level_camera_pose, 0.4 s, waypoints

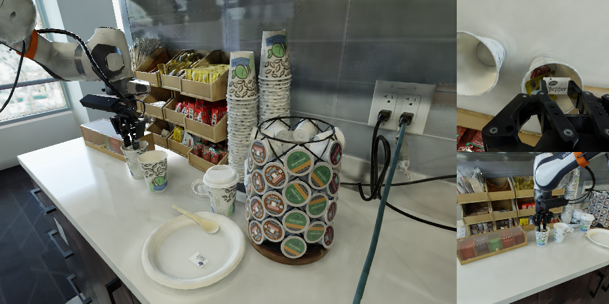R -332 334 799, -2 100 0, -87 -2 50, 36. Camera 453, -2 42 91, 100 4 0
R417584450498600500413498550036

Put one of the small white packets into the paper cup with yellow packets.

R418583449500600500413500550001
